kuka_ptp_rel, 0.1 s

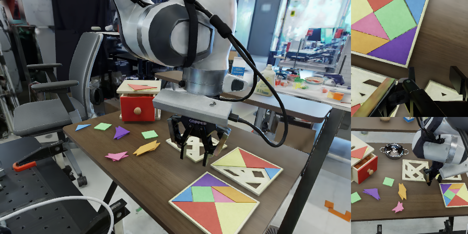R joints -6 36 -4 -117 5 152 -34, 569 -102 33, -3 1 -100, -34 94 2, 53. Camera 249 -348 318, 65 64 -41, 71 -70 4

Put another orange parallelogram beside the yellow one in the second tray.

PTP_REL {A1 3.24, A2 -0.38, A3 -0.69, A4 -0.79, A5 0.40, A6 0.31, A7 5.42}
GRIP(53.6)
